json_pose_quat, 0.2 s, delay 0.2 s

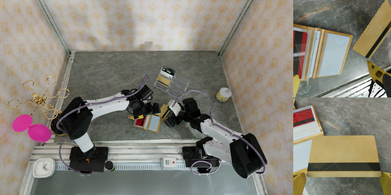R 215 -135 54, 42 60 -68, 81 -59 -1, 84. L 196 -29 85, 2 -48 -88, 4 -88 48, 92. Camera -189 15 960, 49 -2 -87, -1 -100 2
{"right": {"position": [0.215, -0.135, 0.054], "rotation": [0.185, -0.818, -0.415, -0.352], "gripper": 0.084}, "left": {"position": [0.196, -0.029, 0.085], "rotation": [0.245, 0.969, 0.020, 0.003], "gripper": 0.092}}

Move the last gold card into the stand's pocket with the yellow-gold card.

{"right": {"rotation": [0.186, -0.818, -0.416, -0.352], "gripper": 0.073}, "left": {"position": [0.217, -0.033, 0.077], "rotation": [0.194, 0.955, 0.197, -0.107], "gripper": 0.093}}
